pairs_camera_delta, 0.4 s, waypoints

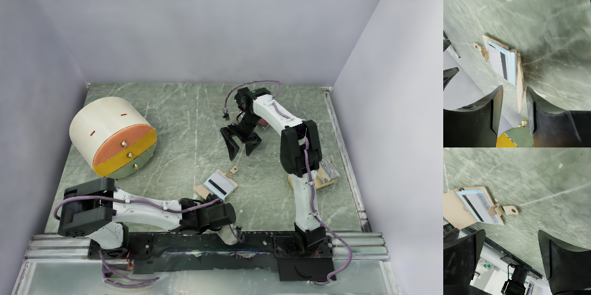R 68 24 1016, -37 66 65, 76 -19 62, 79. L -28 189 925, 35 -1 94, -52 83 21, 34. Camera 948, 4 -52 -85

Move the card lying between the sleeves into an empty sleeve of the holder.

R: position x=+0 y=+0 z=+0 rotation rx=+0.3 ry=+0.0 rz=+0.1 grip=+1 | L: position x=+0 y=+0 z=+0 rotation rx=-0.3 ry=+0.0 rz=+0.5 grip=-14
